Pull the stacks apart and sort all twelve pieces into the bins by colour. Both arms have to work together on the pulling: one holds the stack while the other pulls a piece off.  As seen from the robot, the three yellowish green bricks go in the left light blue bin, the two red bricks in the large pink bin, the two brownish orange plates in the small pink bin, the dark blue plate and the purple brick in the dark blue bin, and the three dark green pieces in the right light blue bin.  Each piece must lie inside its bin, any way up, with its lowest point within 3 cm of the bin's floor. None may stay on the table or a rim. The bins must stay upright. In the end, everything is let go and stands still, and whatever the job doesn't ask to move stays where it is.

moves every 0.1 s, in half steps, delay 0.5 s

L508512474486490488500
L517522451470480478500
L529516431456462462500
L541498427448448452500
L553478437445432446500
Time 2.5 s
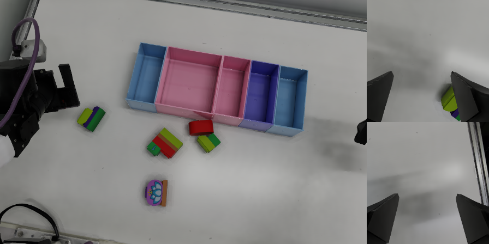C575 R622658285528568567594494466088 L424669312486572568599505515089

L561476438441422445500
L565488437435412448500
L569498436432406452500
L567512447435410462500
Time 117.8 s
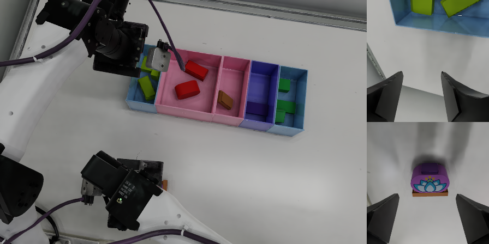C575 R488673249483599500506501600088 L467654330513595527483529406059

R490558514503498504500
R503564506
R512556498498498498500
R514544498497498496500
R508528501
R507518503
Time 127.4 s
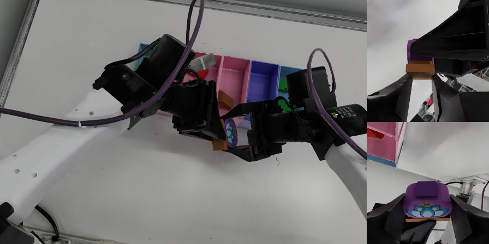C575 R529650280442581512515524404063 L524645279574567491567426492031

R504504497 L475488494
R502502498 L475488494
R501502496 L477488496
R502502498 L485490494
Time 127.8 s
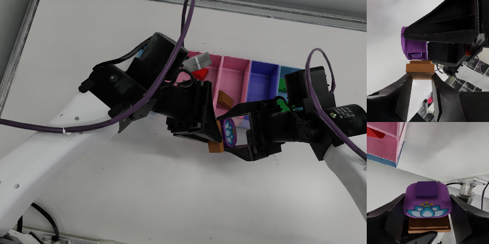C575 R529651281444582514515526405063 L522641277574567491566425490031

R502502498 L495494495
R501502496 L499502496
R501502496 L502506498
R499502496 L502506500
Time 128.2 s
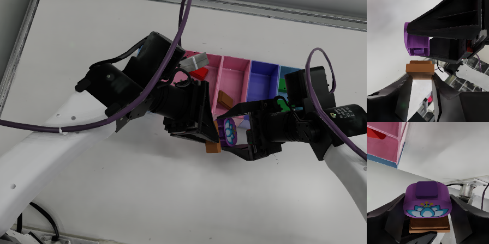C575 R529651281445582514515526405063 L520641277574567491566426491031

L502504500
hold
hold
hold
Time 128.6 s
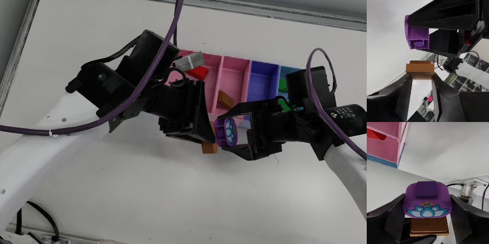C575 R530651281445582513514525404063 L519639276574567491566426491031

L503500504
L503500504
hold
R508504497513476494490
R515508496528454485490
R530512509549422476490
R541514528566400469490
R551518551575388464490
R555526554577382460490
R557526554574382456490
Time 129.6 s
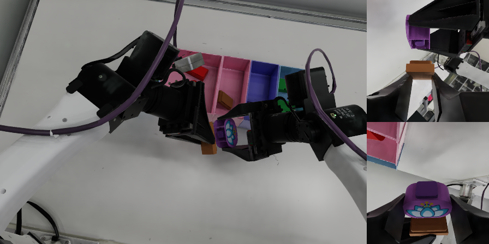C575 R530652280445582513520528406063 L519640276574567491567426491031

R557524556574380454490
R558522560571380452490
R559520564571380450490
R557520568569380449490
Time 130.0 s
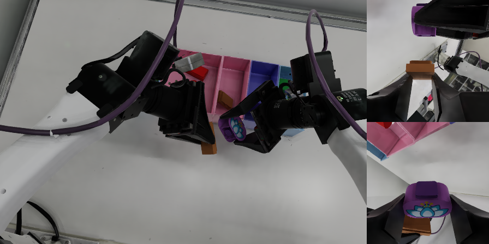C575 R535652287448584517560550437063 L519640276574567491567426491031

R558520570568380447490
R554518574566378443490
R552516575566378441490
R549512577563378439490
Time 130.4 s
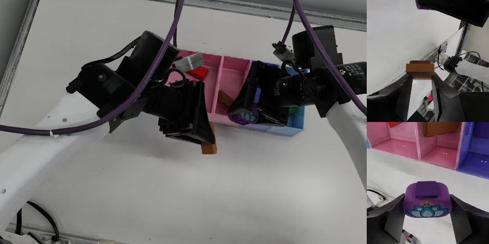C575 R541653296454586522588548497063 L519640276574567491566426491031

R545512578563376439490
R538508585561384440490
R532508590560390442490
R521524584550420458490
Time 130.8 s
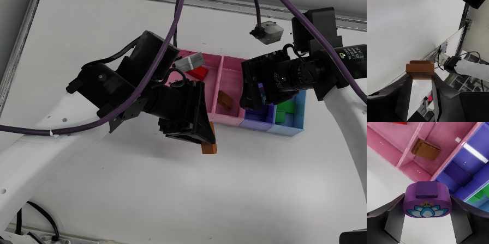C575 R548654306460587527581520555063 L519640276574567491566426491031

R512540577540448471490
R504570554526472484490
R505596534514484488490
R505596517507492491490
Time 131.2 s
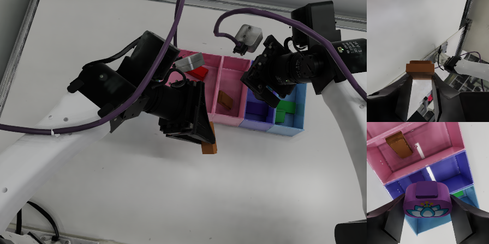C575 R554655314466589531542485590063 L519640276574567491567426491031

R504586512503494491490
R502564512501496494490
R502552510499496494490
R499540508499496494518
